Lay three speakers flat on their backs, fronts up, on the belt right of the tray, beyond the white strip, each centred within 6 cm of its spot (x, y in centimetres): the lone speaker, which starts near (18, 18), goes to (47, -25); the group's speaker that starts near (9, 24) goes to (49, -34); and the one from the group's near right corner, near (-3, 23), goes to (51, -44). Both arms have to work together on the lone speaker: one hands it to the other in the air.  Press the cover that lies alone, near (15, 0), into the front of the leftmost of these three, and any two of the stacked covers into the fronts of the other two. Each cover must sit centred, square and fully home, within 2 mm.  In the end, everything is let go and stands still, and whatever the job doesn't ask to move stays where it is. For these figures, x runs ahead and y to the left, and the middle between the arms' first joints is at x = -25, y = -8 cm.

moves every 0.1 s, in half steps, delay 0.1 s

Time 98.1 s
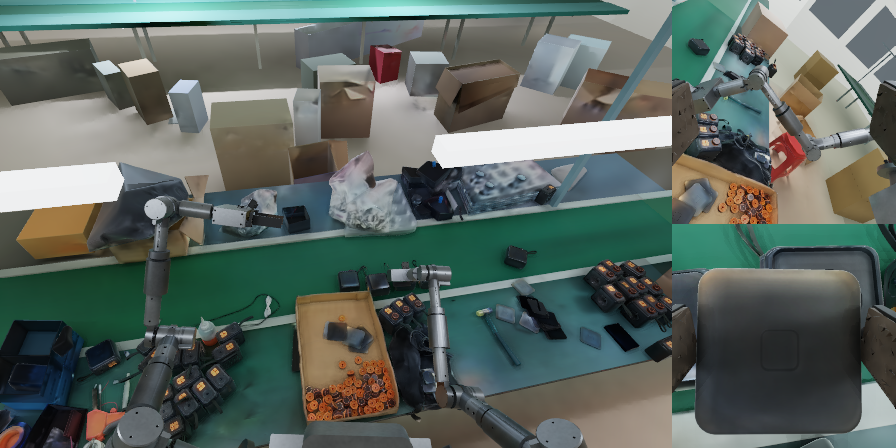C546 R576796457497584554600500505073e587759329 L468678417599515498508436423078e384732357

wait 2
R503502501
R507504502499498498500
R505504503
R505502503
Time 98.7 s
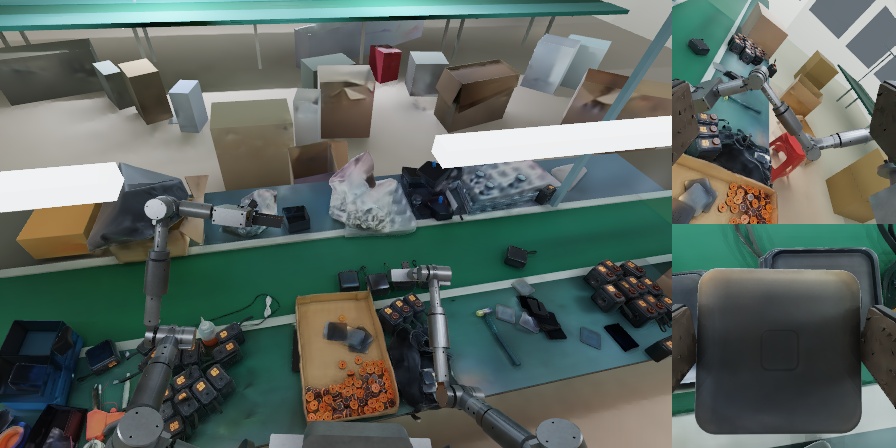C546 R576796457498584554600499506073e587759329 L468678417599515498508436423078e384732357

R505504503
R505504503500498500500
R505504503
R505504503
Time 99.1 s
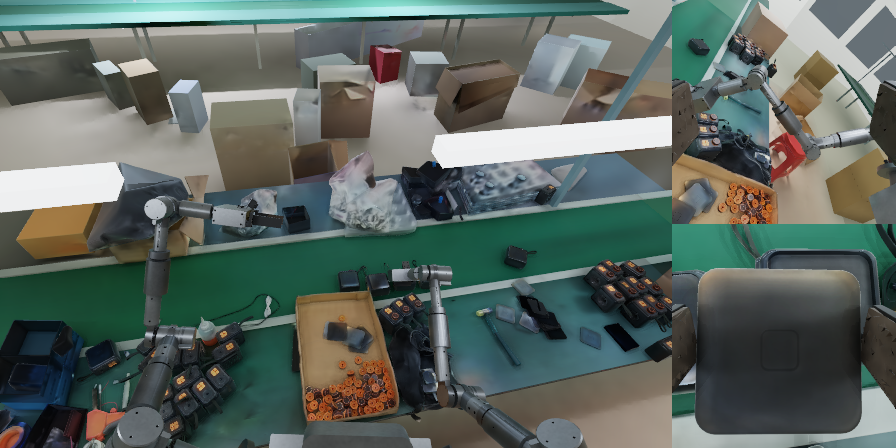C546 R577797458497584554600499507073e588759329 L468678417599515498508436423078e384732357

R505504503
R505502503500498500500
R505502503
R505504503
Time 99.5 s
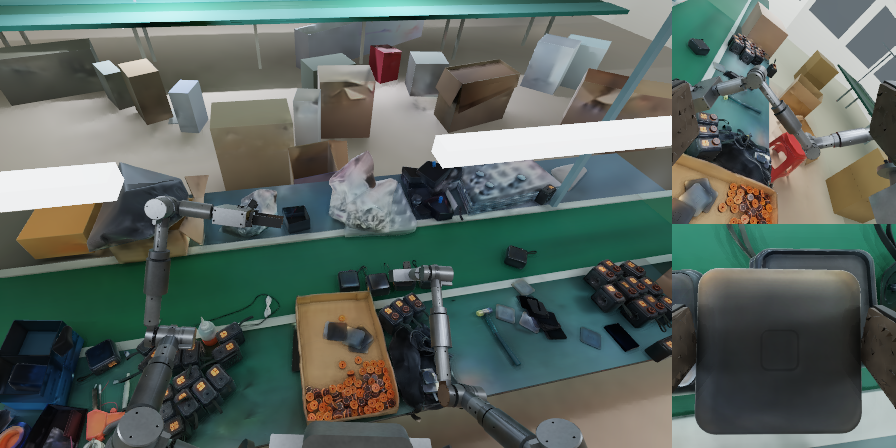C546 R578797458497584554600499508073e589759330 L468678417599515498508436423078e384732357

R505504503500498500500
R503502503
hold
hold
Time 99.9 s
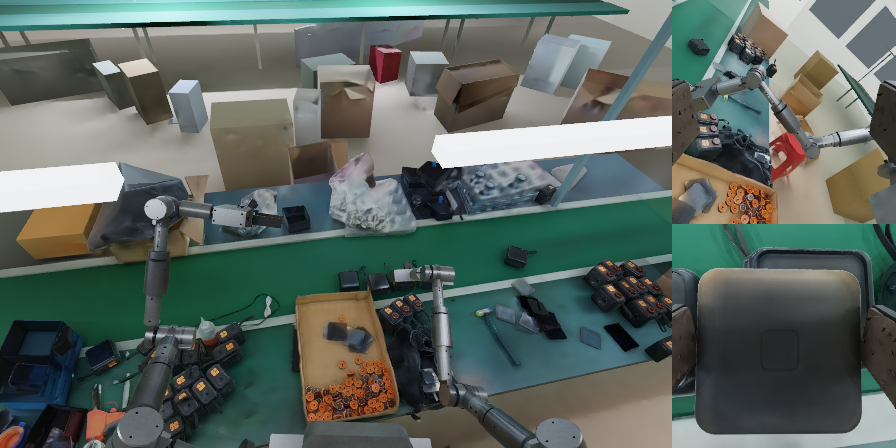C546 R579798459496584554600499509073e590759330 L468678417599515498508436423078e384732357

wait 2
R504502505
R505502511
R510504518
R511504522
